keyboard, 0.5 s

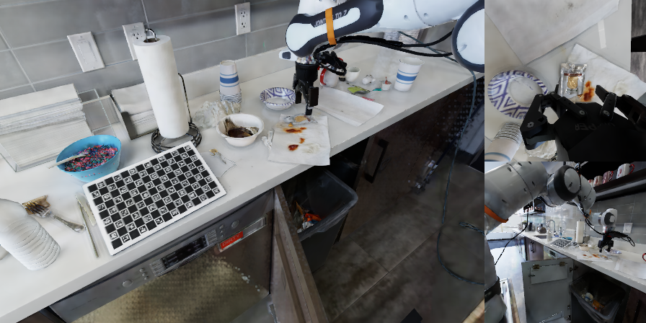R 190 467 814, 0 100 -3, 22 -3 -97, 88. Camera 518, -3 65 76, 100 5 0

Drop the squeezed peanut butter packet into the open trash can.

> a2 f22 e1
